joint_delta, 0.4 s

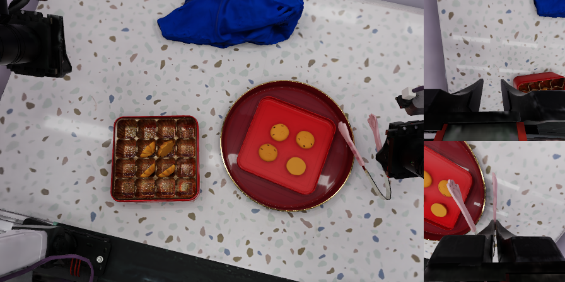R joints -4 87 58 -33 -12 -20, 336 -301 85, 47 18 -86, 34 -94 -1, 5. L joints 10 87 77 -50 2 4, 346 363 169, 49 4 -87, 10 -100 0, 39. Camera 145 19 735, 21 4 -98, 22 -97 1

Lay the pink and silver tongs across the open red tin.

R640453496487553597495 L500500500500500500501
